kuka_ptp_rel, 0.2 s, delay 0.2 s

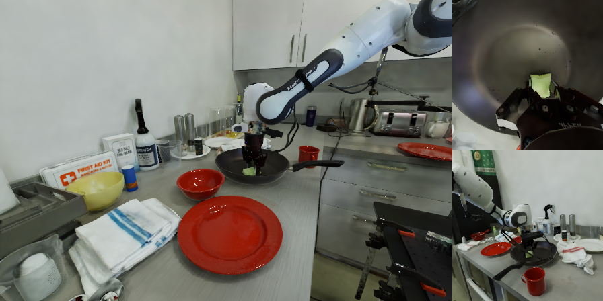R joints -20 32 16 -101 -10 131 -58, 655 -62 23, -2 3 -100, -86 51 3, 45. Camera 419 585 356, 46 -82 -34, -87 -48 -1

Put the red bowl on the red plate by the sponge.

PTP_REL {A1 -0.12, A2 -0.08, A3 0.15, A4 0.06, A5 -0.10, A6 -0.15, A7 0.00}
GRIP(68.4)
